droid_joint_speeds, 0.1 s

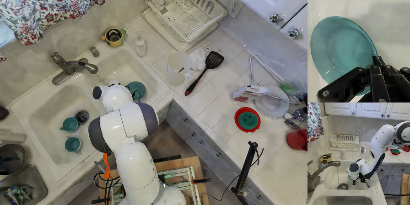R joints 6 46 5 -110 -65 149 41, 588 77 -118, 19 -36 -91, -48 78 -40, 4. Camera 198 -41 1003, 28 -5 -96, -15 -99 0

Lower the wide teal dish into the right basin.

[0.00, -0.02, 0.00, -0.02, 0.00, 0.01, -0.01, 1.00]
